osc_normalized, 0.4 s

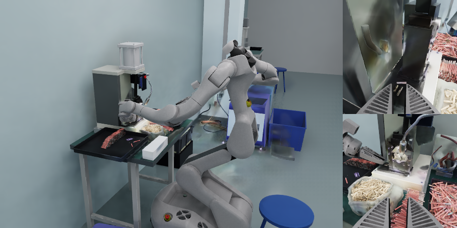R 393 -208 162, 82 33 -47, 37 -93 1, 30. L 664 -3 82, 35 -77 -53, -91 -42 0, 20. Camera -316 1663 825, 35 -87 -34, -93 -38 0

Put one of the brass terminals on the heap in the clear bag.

[0.000, 0.000, 0.000, 0.000, 0.000, 0.000, 0.49, 0.022, -0.036, -0.019, 0.000, 0.000, 0.000, 0.67]
